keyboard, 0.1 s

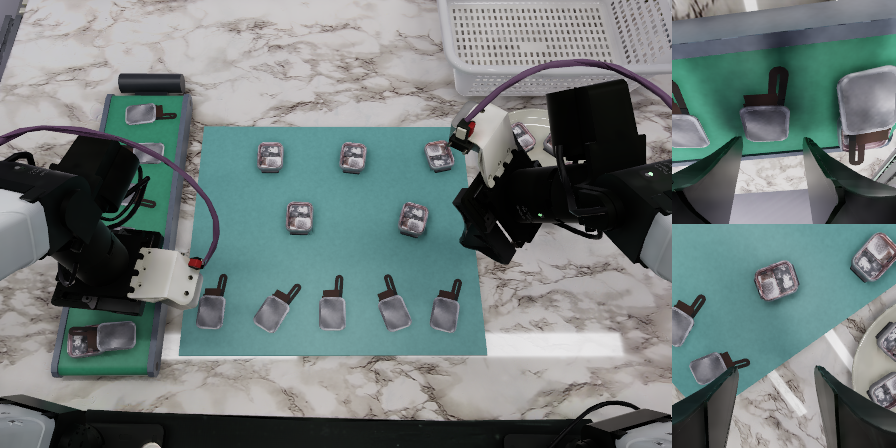R 180 594 267, -52 78 35, 57 1 82, 60. L -291 657 200, -1 100 -4, -10 -4 -99, 49. Camera 704, 1 92 40, 100 -1 0

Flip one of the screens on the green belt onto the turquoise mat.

R> x1 L> x1
